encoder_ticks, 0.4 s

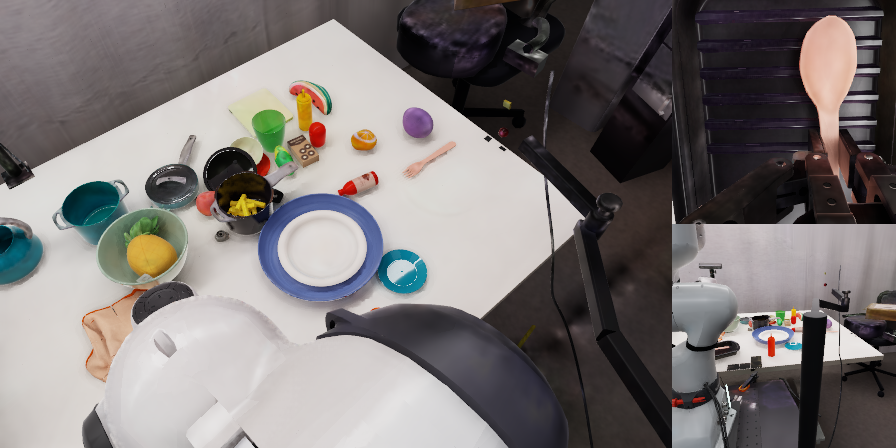R joints 5 11 2 -149 13 158 64, 422 58 21, -5 10 -99, 94 34 -2, 14. Camera 142 11 857, 43 -34 -83, -63 -78 -1
2104,2174,2067,353,2191,3841,2780,14

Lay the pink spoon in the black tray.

2103,2184,2073,358,2209,3859,2781,0
